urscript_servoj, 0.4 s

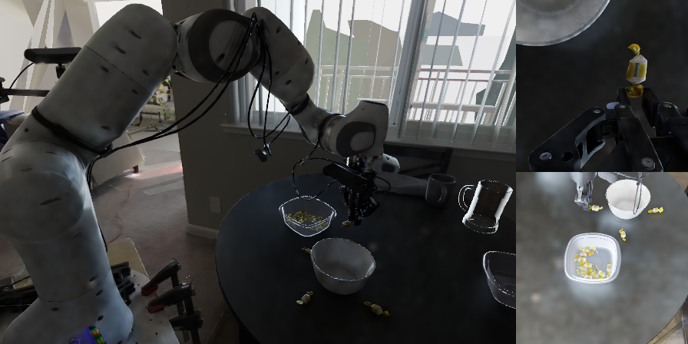R joints -1 44 -4 -90 4 133 1, 697 -55 102, -1 -2 -100, 12 99 -2, 17. Camera 52 -502 585, 51 76 -41, 83 -55 0
servoj([-0.0117, 0.7675, -0.0761, -1.5622, 0.0706, 2.3158, 0.0171])
rq_move(205)

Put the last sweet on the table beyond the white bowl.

servoj([-0.1484, 0.9327, -0.0144, -1.4437, 0.0329, 2.3698, -0.3445])
rq_move(255)
